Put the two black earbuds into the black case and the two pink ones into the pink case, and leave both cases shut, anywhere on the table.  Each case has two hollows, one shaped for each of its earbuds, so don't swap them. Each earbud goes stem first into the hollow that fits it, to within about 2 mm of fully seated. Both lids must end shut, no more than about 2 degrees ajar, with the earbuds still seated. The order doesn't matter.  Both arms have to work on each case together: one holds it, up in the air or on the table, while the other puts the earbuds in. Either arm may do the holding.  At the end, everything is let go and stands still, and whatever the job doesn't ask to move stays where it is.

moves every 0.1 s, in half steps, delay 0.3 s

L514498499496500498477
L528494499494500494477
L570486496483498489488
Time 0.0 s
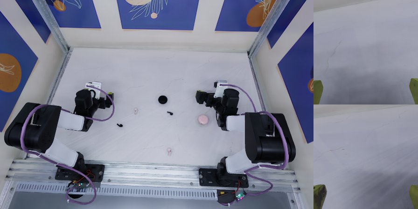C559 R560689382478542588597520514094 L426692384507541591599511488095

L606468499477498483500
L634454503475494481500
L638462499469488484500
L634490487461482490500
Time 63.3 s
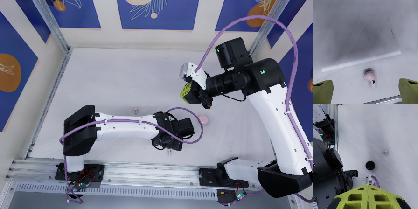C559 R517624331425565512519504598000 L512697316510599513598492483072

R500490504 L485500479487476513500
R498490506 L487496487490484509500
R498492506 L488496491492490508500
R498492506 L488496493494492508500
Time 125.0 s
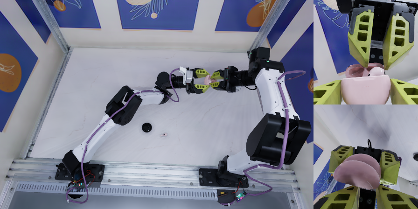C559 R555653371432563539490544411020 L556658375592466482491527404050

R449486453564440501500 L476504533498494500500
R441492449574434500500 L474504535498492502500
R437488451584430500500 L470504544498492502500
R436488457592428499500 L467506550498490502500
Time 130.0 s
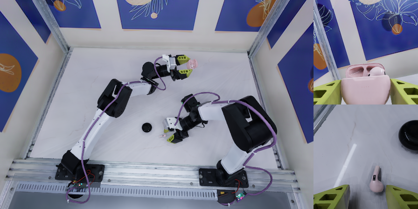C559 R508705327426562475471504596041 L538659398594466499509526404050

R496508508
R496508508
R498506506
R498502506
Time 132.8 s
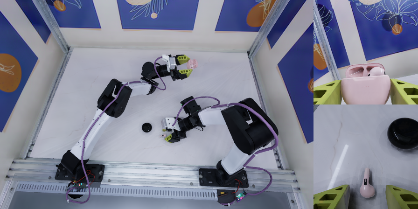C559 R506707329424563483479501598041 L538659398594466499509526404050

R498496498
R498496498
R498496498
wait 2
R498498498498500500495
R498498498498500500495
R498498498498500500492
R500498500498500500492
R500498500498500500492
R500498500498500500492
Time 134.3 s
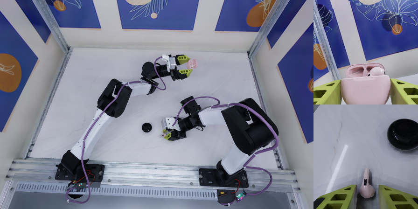C559 R506707329424563484479500598023 L538659398594466499509526404050

R498500500500500500493
R500500502500500500494
R500500502500500500495
R500500502500500500495
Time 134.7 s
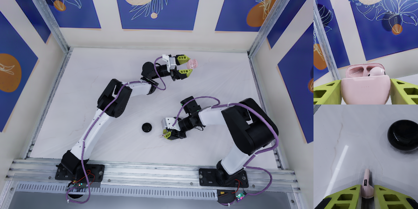C559 R506706329424562483479500598015 L538659398594466499509526404050

R498492500500500500506
R498482502
R504454504502502498500 L501504490500504502500
R510428507504502496500 L503508482498506504500
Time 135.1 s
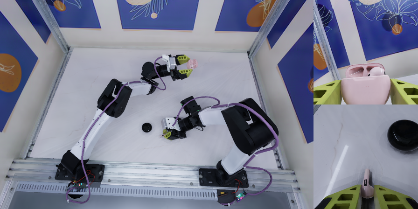C559 R506706329424562483479500598014 L538659398594466499509526404050

R529400517507504488500 L505522450493516510500
R549390521509506478500 L508528419491524514500
R575390526510508465500 L508530383489534519500
R593398521510508455500 L509528361489540521500
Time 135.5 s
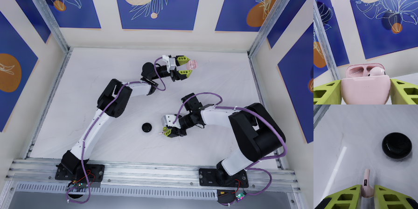C559 R505698331423562486479496598014 L538661398595468500508524403050

R607414517507506448500 L500528352489542521500
R613426514505504444500 L490528352489542521500
R615446512503502442500 L481528365489540519500
R615462512501500440500 L478528375489536517500
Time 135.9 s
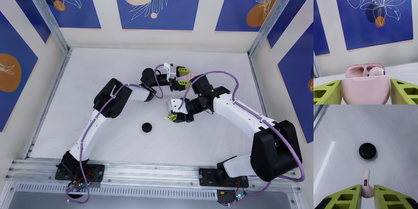C559 R513674340427569498483485597014 L538667383597478491494513401050

R611488512497498442500 L476522391491532514500
R605506515493498442500 L477520401493530512500
R591528513489496448500 L482512417496526508500
R577536514490496454500 L482508431496524506500
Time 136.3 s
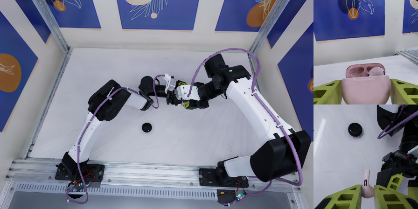C559 R525660346440580508483478596014 L536672365597486478479504402050

R551548509490496464500 L487504449498518504500
R530554508491498472500 L492502462500514502500
R516550505493498478500 L497500474502512500500
R510550505493500482500 L499500478502510500500
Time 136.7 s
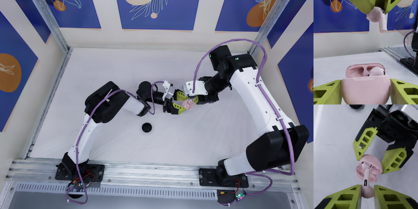C559 R536658350457590509478480596014 L532674353595490469469497405050

R508546504491500486500 L499500480502510500500
R508540506493500488500 L501502482502508500500
R508536508493500488500 L501502482502508500500
R508536508493500488500 L501502484502508502500
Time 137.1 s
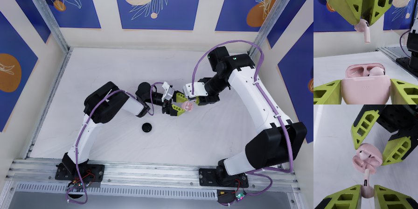C559 R538661350464593507476483596014 L531674351594490467467496406050

R508536508493500488500 L499502490
R508534508495500488500 L500502496
R508528506495500490500
R506516504498500494500
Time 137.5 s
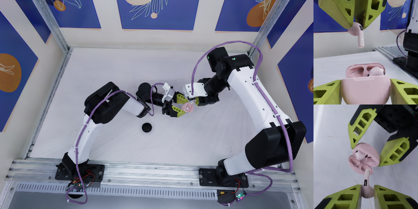C559 R538662350465593506476484596014 L531674349593491464463497407050

R504506504
hold
hold
L500502504
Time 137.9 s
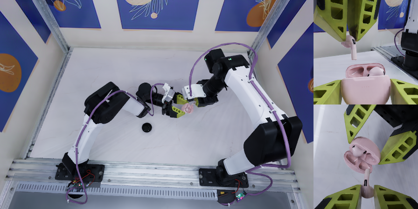C559 R539665351468595504475487596014 L531674348592491462462497407050

hold
hold
hold
hold
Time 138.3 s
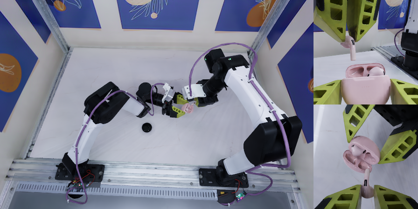C559 R539666351469595505475487596014 L531674349592491463462496408050

hold
R494502496502498506500
R488504495507496514500
R488500495507496514500
R482490499511494515500
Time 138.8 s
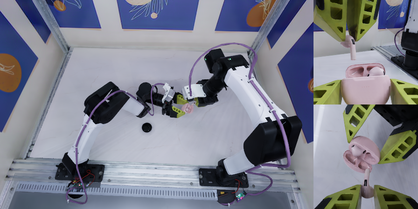C559 R539666351469595504475487596014 L531675349592492463462496407050

R478480503515494517500
R480482501515494517500
R482482499513496513500
R482482501511496511500
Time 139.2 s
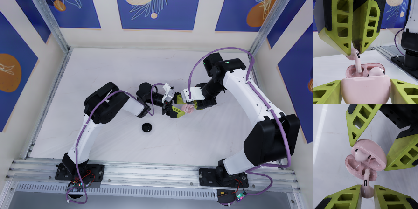C559 R538670350467594503474488596014 L531675349592492463462496407050

R484480501511498509500
R486480501509498510500
R486478501509498510500
R486478501509498510500
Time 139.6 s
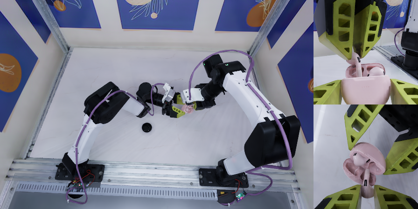C559 R537671350465593504474486595014 L531675349592492463462496408050

R486478501509498510500
R486478501509498510500
R488480499506498508500
R492484496504498506500
R496492496
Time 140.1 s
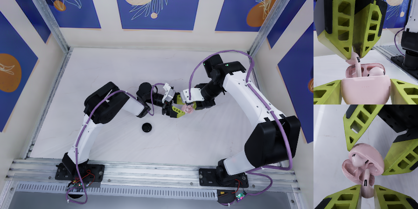C559 R537670350463593505474484595014 L531675349592492463462496408050

hold
hold
hold
hold
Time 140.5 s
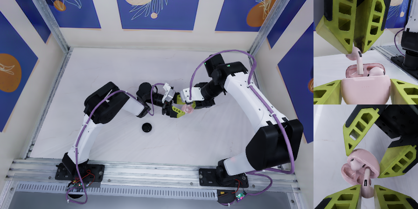C559 R535668350460591507474481595014 L531675349592492463462496408050

R502502500
R502502500500498500500
R500504500
R500506500
R498506502
R496506502
R494506502
R494508502
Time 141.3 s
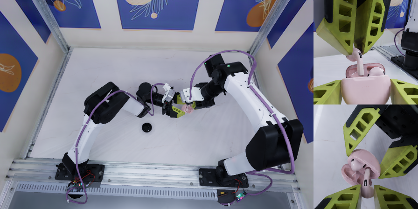C559 R535669350460591507473481595014 L531675349592492463462497408050

R496506502
R498504504
R498504504
R498504504
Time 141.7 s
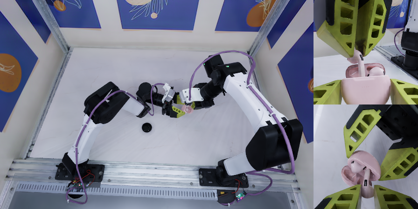C559 R535669350460591507473481594014 L531675349592492463462497408050

R498504504
R498504504
R498504502
R498504502
R498504502
R498504502
R498504502
R498504502
R500504502
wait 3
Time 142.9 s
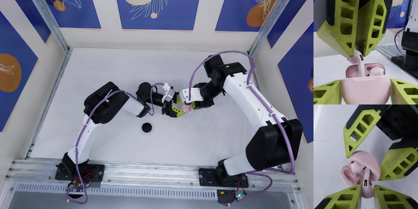C559 R535669350460591507473480594014 L531675349592492463462496407050

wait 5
R498506502498500502500
R496508502
R492510502498500504500
R490514503
R486516503 L502496496
R484516503 L502494496
R486514501494498504500 L502494494504500496500
R490508499 L502496494
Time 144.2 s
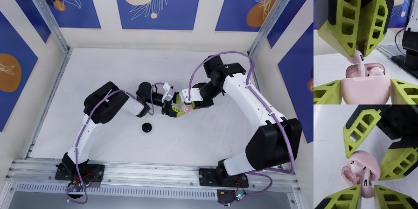C559 R534670351460591508473480594014 L531675349593492463463494407050

R498500496
R500498496
R502498494
R502498494
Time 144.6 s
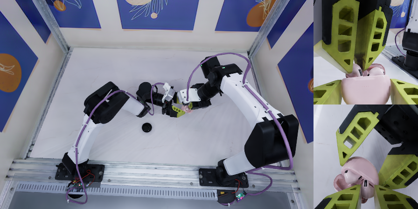C559 R532672352458591507472480594015 L531675349593492463463496407050

R502498494
R502498494
R502498496
hold
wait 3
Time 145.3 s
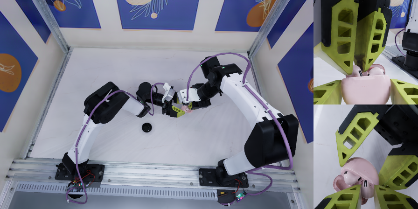C559 R532672352458590506472480594015 L531674349593491463463497407050

R500498498500502500514
R500498498500502500505
hold
L496502508
L496502508
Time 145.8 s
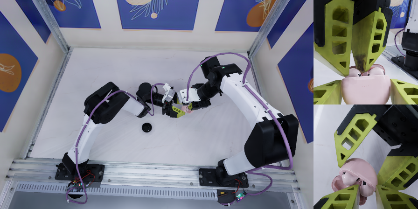C559 R532672351457590506472480594021 L532674348592491463462497407050

L496502508
L496502506
R504494502 L496502506
R506492502 L498502504
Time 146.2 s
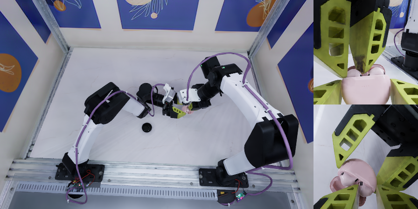C559 R532672351457590505473481594020 L532674348592491463462497407050

R516476497
R526462495
R546444504495506510500 L507498518500496498500
R561430513489512521500 L512496531500492498500
R568444531480524537500 L523494559502484494500
R564472537471528550500 L530496581504478494500
R558502535471528556500 L531508589500476496500
R552510533477528557500 L529534591496476502500
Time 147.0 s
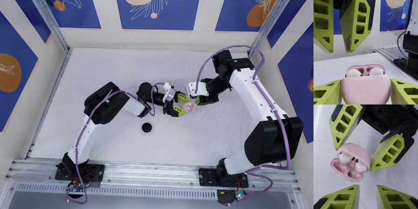C559 R540665355452588509483481597020 L533672350593489465464500407050

R535510526489522551500 L526562579488480509500
R523512523494518544500 L526576569487482511500
R497520514498510532500 L519578553485486513500
R479532511499504522500 L514574541487490513500
